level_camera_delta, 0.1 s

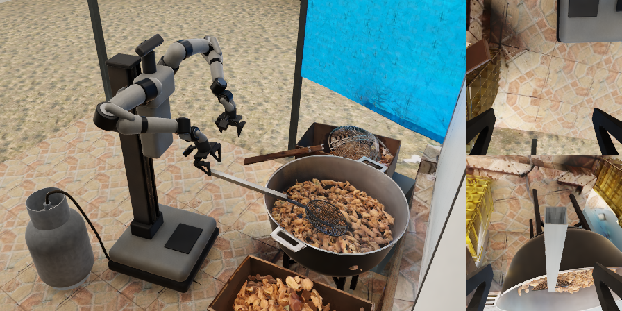R -83 1051 1454, 38 92 -6, 40 -11 91, 90. L -15 1091 1792, -2 100 0, -93 -2 37, 89. Camera 1892, 0 56 83, 100 0 0

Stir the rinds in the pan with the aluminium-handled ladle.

R525501498496501477499
